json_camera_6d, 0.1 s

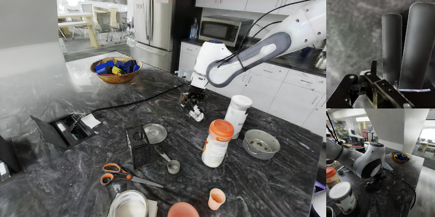R 133 -4 844, -21 76 61, 87 -14 48, 75. Camera 501, 4 -81 -59
{"arm": {"position": [0.133, -0.004, 0.844], "rotation": [-0.450, -0.631, 0.632, 0.868, -0.143, 0.475], "gripper": 0.075}}

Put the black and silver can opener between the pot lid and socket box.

{"arm": {"position": [0.135, -0.004, 0.843], "rotation": [-0.452, -0.628, 0.634, 0.869, -0.149, 0.472], "gripper": 0.035}}
